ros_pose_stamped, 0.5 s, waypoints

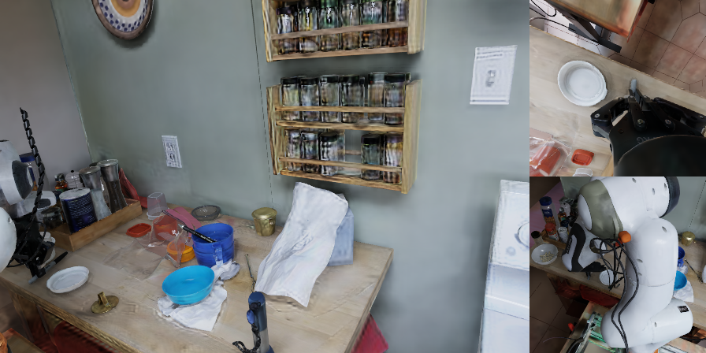R 263 367 16, 0 0 -100, -36 93 0, 11. Camera -84 -595 521, 78 52 -34, 53 -85 -9
pose: {position: {x: 0.2625, y: 0.3668, z: 0.0162}, orientation: {x: 0.183, y: -0.983, z: 0.000, w: 0.001}}
gripper: {position: 0.0109}

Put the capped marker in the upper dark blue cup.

pose: {position: {x: 0.3209, y: 0.2868, z: 0.1132}, orientation: {x: -0.048, y: -0.996, z: 0.017, w: 0.069}}
gripper: {position: 0.0000}
